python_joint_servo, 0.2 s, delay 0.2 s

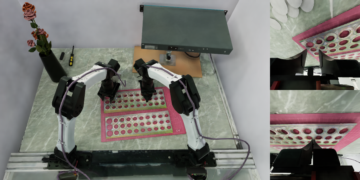R joints 31 129 102 -64 0 26, 331 -86 22, -1 -1 -100, 9 -100 1, 0. L joints -26 120 90 -58 -1 -6, 331 141 25, 4 -1 -100, -35 -94 -1, 44. Camera -170 6 949, 52 -2 -85, -2 -100 1
right.servo_j([0.548, 2.255, 1.784, -1.121, -0.006, 0.453])
right.gripper.move(0.000)
left.servo_j([-0.458, 2.103, 1.570, -1.008, -0.013, -0.104])
left.gripper.move(0.044)

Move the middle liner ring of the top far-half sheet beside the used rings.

right.servo_j([0.548, 2.256, 1.774, -1.113, -0.005, 0.449])
left.servo_j([-0.462, 2.124, 1.564, -1.033, -0.006, -0.108])
left.gripper.move(0.045)
